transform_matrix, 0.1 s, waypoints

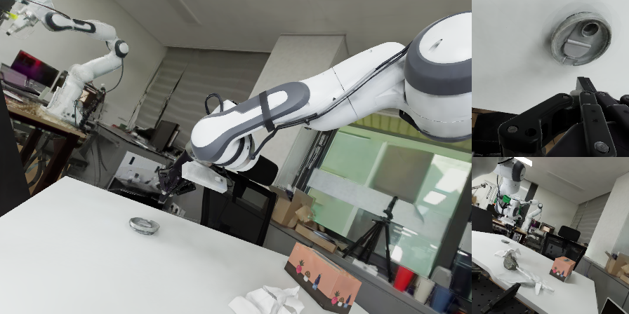R 748 384 109, 40 15 -91, -34 94 0, 0. Camera 43 465 261, 95 -31 7, -30 -85 44
matrix: -0.851 -0.345 0.396 0.748 -0.312 0.939 0.145 0.384 -0.422 0.000 -0.907 0.109; gripper: 0.000

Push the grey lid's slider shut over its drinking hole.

matrix: -0.845 -0.362 0.393 0.765 -0.331 0.932 0.147 0.393 -0.420 -0.006 -0.908 0.090
